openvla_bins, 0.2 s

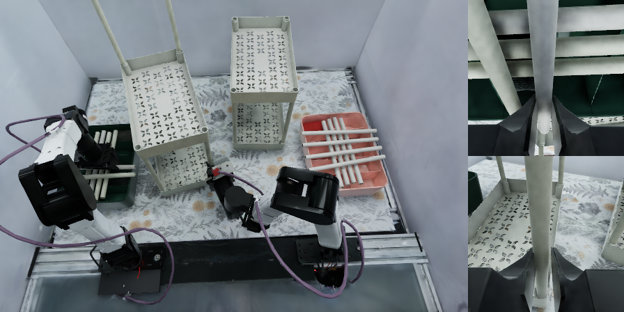R -73 23 911, -43 -81 40, 90 -38 19, 15. L -393 37 952, 2 49 87, 0 -87 49, 14. Camera 929, -2 -49 -87

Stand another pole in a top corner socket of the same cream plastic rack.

128 128 128 128 128 128 0 128 128 128 128 128 128 0
